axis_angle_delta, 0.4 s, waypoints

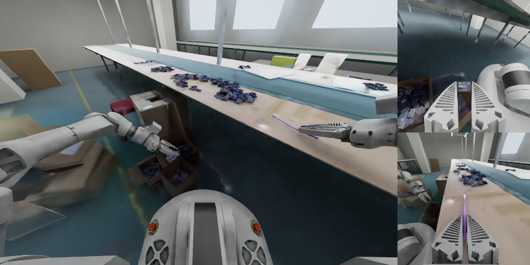R 380 -378 32, 70 47 -54, 56 -83 1, 10. L 471 164 -217, 4 -74 -67, -94 -25 23, 41. Base. Camera 43 23 315, 75 1 -66, 0 -100 -1

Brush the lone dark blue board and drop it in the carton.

right position: 0.0 -0.1 -0.7; rotation: -0.18 -0.73 0.66 0.1; gripper: 0.0
left position: -0.1 0.6 -0.9; rotation: 0.49 -0.29 0.82 0.2; gripper: 3.5
base: 0.0 0.0 0.0
